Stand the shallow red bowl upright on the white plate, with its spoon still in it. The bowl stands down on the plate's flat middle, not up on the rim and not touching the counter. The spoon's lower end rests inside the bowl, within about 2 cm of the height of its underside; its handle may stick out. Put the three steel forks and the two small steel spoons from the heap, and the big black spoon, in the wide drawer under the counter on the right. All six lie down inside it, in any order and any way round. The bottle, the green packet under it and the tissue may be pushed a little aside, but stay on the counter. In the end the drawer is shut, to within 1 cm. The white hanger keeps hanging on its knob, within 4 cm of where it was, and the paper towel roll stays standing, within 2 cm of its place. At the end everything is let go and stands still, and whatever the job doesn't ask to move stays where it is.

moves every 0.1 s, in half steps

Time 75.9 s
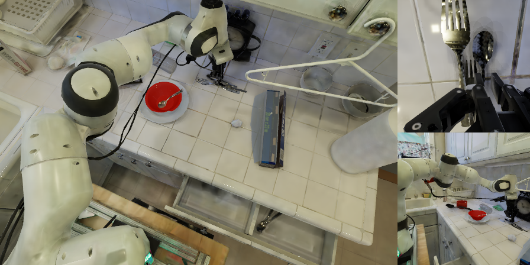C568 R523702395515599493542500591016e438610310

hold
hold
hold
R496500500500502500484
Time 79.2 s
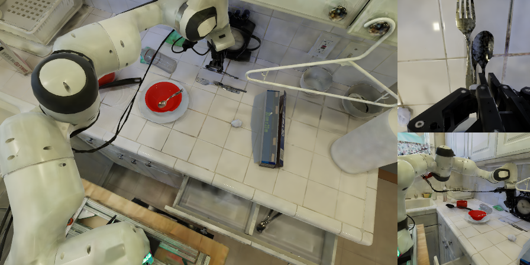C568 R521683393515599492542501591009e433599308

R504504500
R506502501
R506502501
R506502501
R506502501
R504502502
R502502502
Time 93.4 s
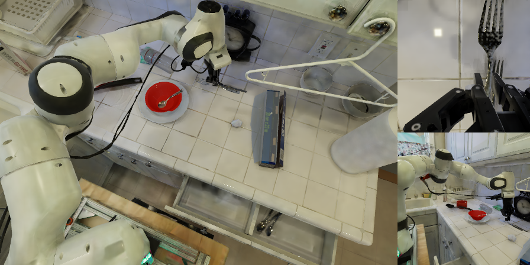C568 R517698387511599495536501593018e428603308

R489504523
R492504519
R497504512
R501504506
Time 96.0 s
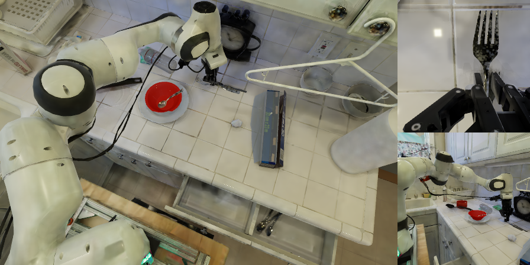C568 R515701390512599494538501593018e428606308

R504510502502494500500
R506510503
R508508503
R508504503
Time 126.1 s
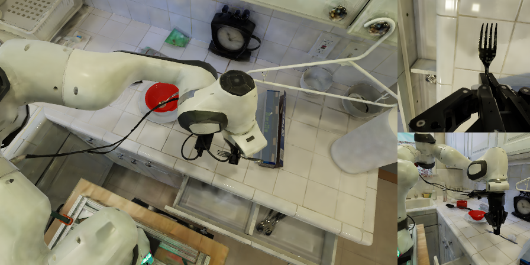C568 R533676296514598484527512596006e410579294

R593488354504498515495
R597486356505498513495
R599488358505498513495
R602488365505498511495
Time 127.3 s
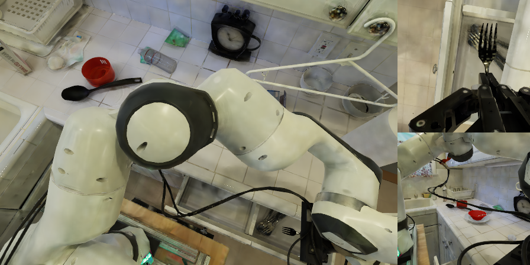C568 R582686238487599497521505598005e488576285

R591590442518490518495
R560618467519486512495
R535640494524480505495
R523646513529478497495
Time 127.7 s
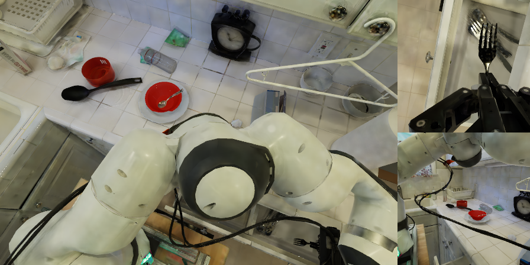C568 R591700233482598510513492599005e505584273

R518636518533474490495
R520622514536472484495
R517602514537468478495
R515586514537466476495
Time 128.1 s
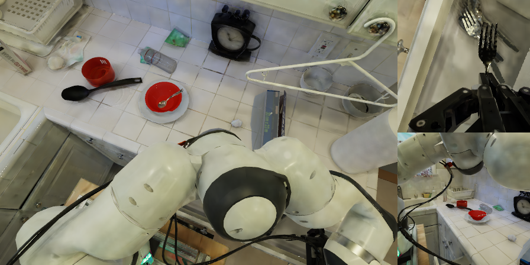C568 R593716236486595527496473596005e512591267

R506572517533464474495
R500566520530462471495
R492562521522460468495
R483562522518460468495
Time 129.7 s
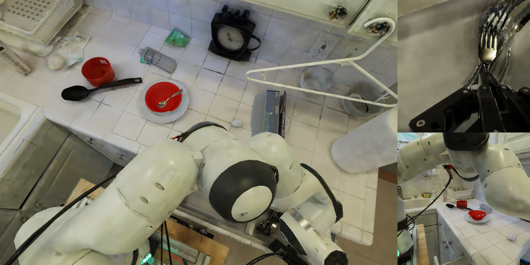C568 R584742251498596529421480558005e510599274

R491518475492502497495
R491516475492502497495
R491516475494502497495
R488516479494502499495
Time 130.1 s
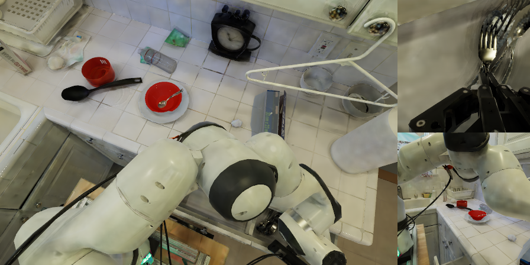C568 R583743250499596528421482558005e510599274

R490512485
R495506491
hold
R502496502
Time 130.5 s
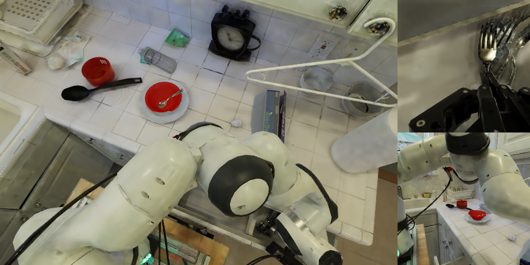C568 R582745248499597526421483559005e509601276

R502496502
hold
hold
hold
R500498502502502500514
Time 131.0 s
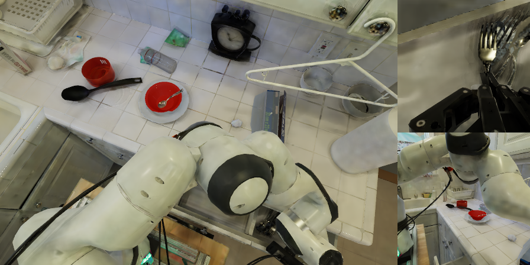C568 R582744248499597526421484558006e509601276

R500498502502502500508
R500496502502502500507
hold
R495464493501504506500
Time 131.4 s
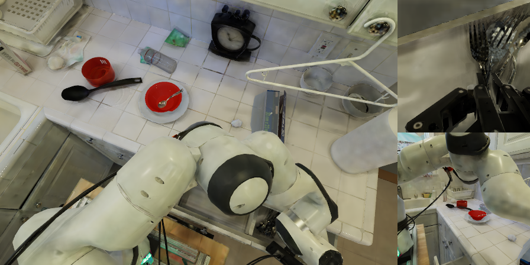C568 R582744248499597526421484559013e509600276

R490432483502506514500
R480392478498506518500
R472364479494506521500
R461336487478500518500
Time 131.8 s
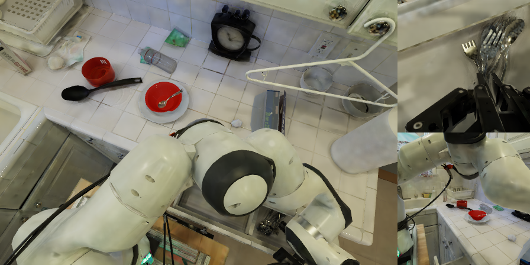C568 R583731242494597523423481561013e506594276

R448322498464496514500
R439314507452492511500
R430314512447490508500
R413328534449488506500
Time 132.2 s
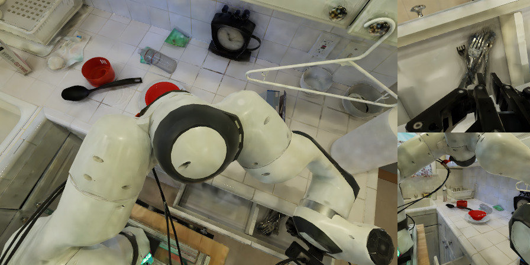C568 R578703242490600500421492560013e490580286

R401344551455484503500
R388382584468480502500
R379412607476478499500
R375436620484476500500
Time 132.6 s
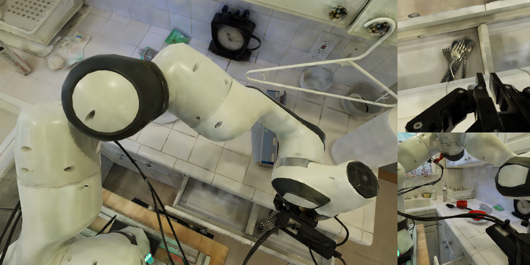C568 R565685256493598483414502551013e464571295

R375446624486474498500
R379452625488470499540
R381456627492466497540
R383466627494462497538
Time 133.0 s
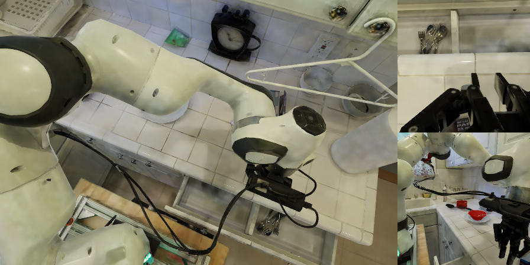C568 R547679278498597478407506535031e439567295

R383474627496456498528
R385484628498450498518
R387490628500446498508
R389494628502442498500
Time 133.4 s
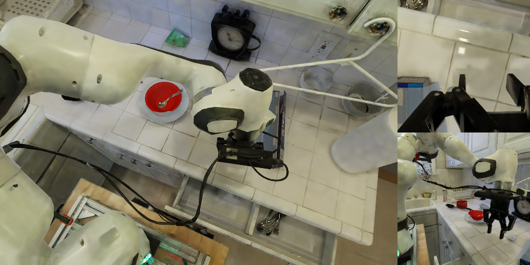C568 R529678299504598478401507511054e420565289

R391496628504440500500
R389498628504434502500
R387500628506432505500
R383502627505428507500
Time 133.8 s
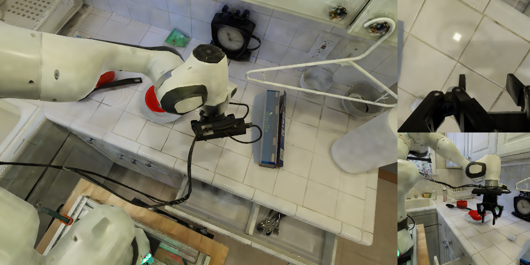C568 R510679319510598483402506480054e408563282

R378500631507426509500e475474457
R374498630507422513500e488472462
R370496630506420517500
R364496627508418519500
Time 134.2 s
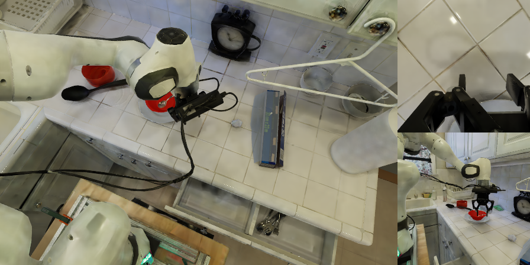C568 R490680337509599489416502445054e404560276

R361496625508416521500
R359494623507416523500
R357492622507414523500
R357490622507414523500
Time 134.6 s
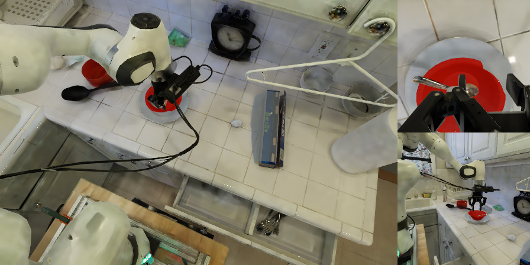C568 R468681355502600495445497416054e405558274

R357490622507414525500
R359492621505414525500
R359492621503414525500
R359492619503414523500
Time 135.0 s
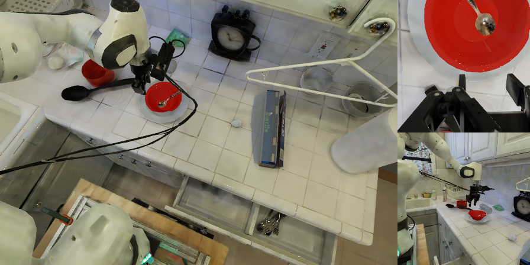C568 R445681372491600498484497401054e408559277

R359494619503414523500
R377520607502422518500
R396548597500428514500
R438576569499450508500
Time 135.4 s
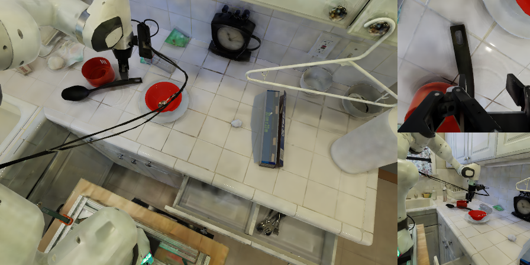C568 R425681386480598497520501402054e411564284

R466592546498468502500
R489582529496480500500
R496562520498488500500
R496534518498490500500
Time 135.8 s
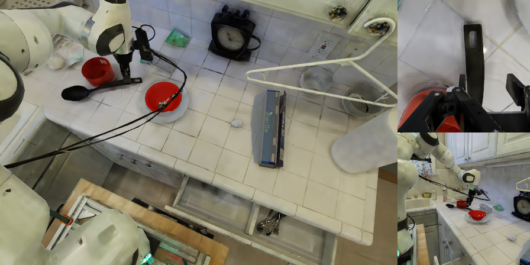C568 R423692388481598494529500404054e410572290

R494516517500492502500
R492506517500494502500
R492504515500494502500
R493506511
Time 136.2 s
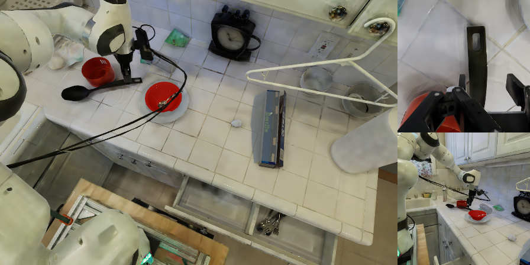C568 R423693389481598494529500404054e409573290

R493508509
R495508507
R497508506
R498506504
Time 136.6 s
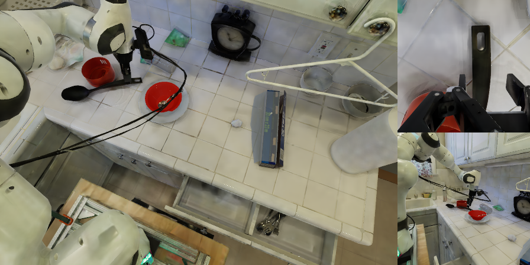C568 R422694390481598493531500405054e410574291

hold
hold
hold
R500496498
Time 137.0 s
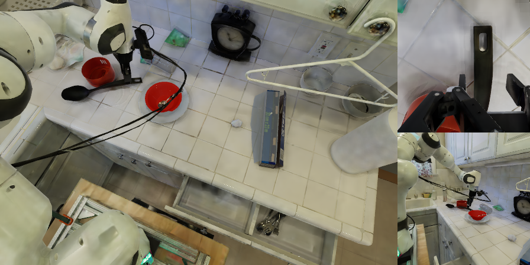C568 R422694391481598493532500405054e410575292

R500496498
R500496498
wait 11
R500500496
R500502496
R500502496
R500514496500496500500
R498524496500494500500
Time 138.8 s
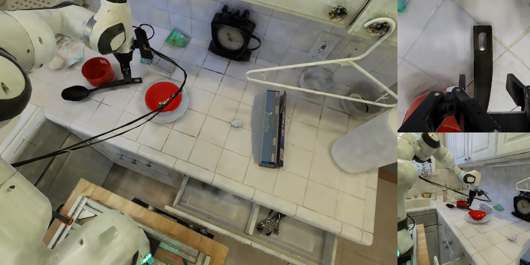C568 R422694390481598493532500405054e410575292

R496532498500490500500
R496532500500490500500
R498534504502492500500
R499534506502494500500
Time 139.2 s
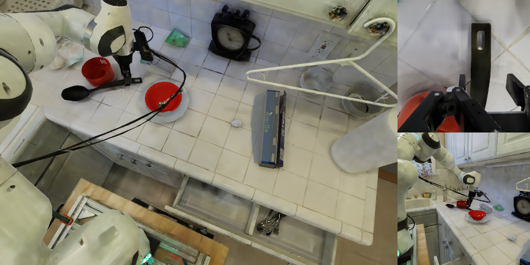C568 R421696389480598492535499406054e410575292

R501536510
R503536510
R503538512
R502532516
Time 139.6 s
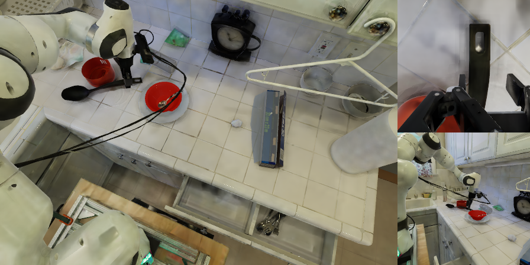C568 R421699388479597491535498406054e410576293

R502526518504496498500
R502522518504496496500
R502518520504496496500
R502518520504496496500
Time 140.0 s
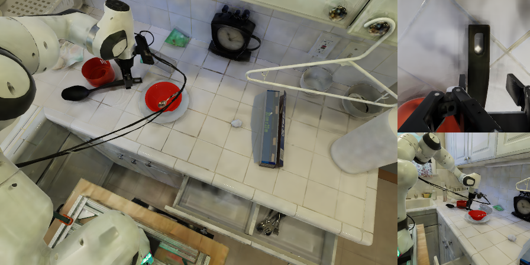C568 R421699388479597490535498407054e409577293

R502518520504496496500
R502518518
R502514514
R503508508
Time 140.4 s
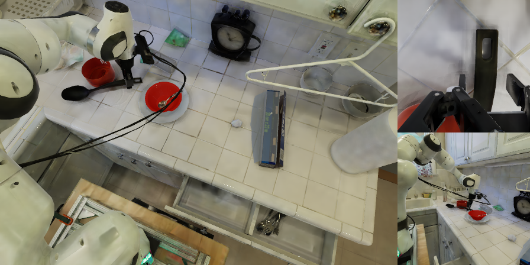C568 R422702390481598492537499407054e409579294

R501502506
hold
R498494500
R498496498
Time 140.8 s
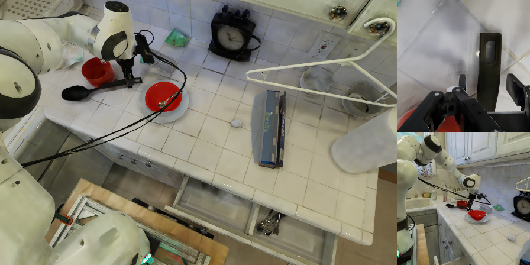C568 R422702391481598492537500407054e409580294

R498496496
R498496496
R498496496
R498496496
R498496496
R498496496
R498496496
R498496496
R498496496
R498498496
R498498496
R499498494
R501498494500500502460
R501500494500500502460
R498500496500500502460
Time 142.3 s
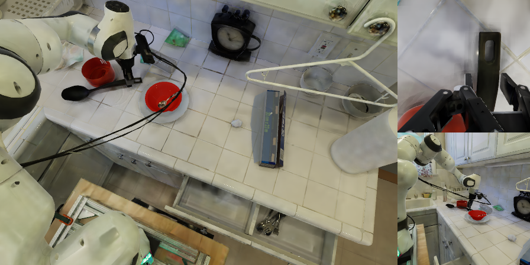C568 R422702391481598492537500407035e410579294

R498500498500500500460
R498500498500500500471
R498500500500500500473
R498500500500500500473
R498500500500500500473
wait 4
R503472492
R506446487
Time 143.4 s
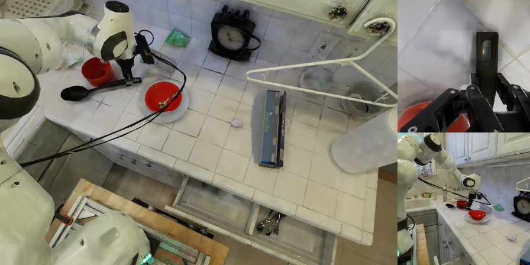C568 R421701390480598492537500407028e410578293

R510420481
R513402473
R518396468
R518396466
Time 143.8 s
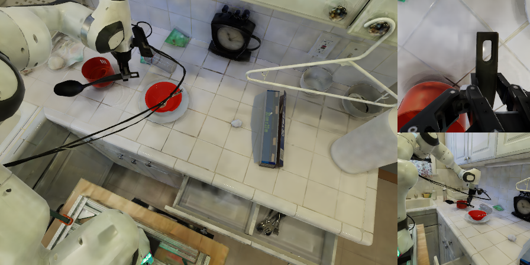C568 R422688388479598493537502407028e410571289

R516426470
R513456477
R512484483496502496490
R513498489497502494490
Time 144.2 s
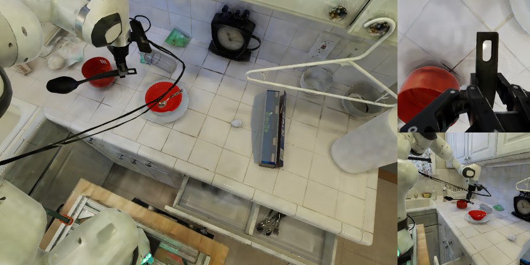C568 R422681386477597494537503407028e411565285

R515502494497500492490
R512500497497500492490
R510496501499502494490
R508496503499502494490
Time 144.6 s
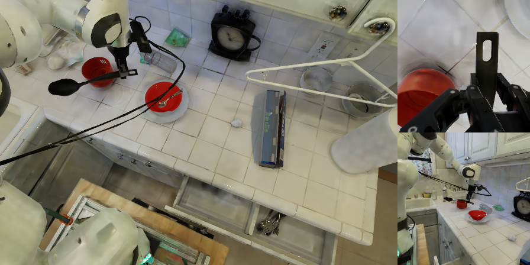C568 R423681385479598493538501407028e411564285

R506498503
R504500502
hold
R500502504
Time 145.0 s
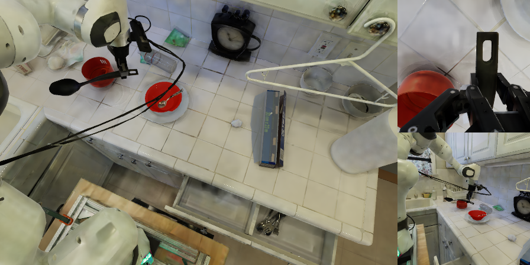C568 R424681385481598492537500407028e411564285

R500502504
R500502504
R500502504
R500502504
R500502504
R500502504
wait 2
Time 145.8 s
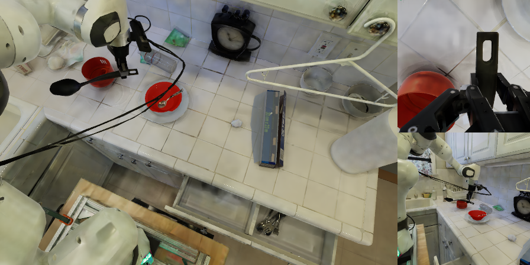C568 R423681385481598492537500407028e411565285

hold
hold
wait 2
R538496470500532502490
R573492442500562504490
